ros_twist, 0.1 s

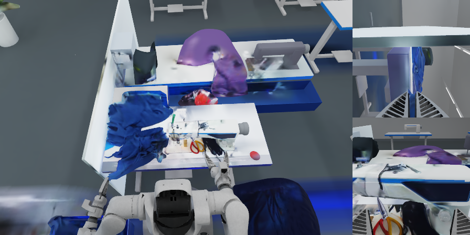R 335 -256 230, 93 0 -37, 0 -100 0, 119. L 277 464 6, 98 -21 -2, 2 -1 100, 8. Camera -149 -23 1415, 54 0 -84, -4 -100 -2

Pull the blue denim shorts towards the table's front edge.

right_twist: {linear: {x: 0.000, y: 0.000, z: 0.000}, angular: {x: 0.00, y: 0.00, z: 0.00}}
right_gripper: {position: 0.119}
left_twist: {linear: {x: 0.005, y: -0.003, z: 0.002}, angular: {x: 0.00, y: 0.00, z: 0.00}}
left_gripper: {position: 0.000}
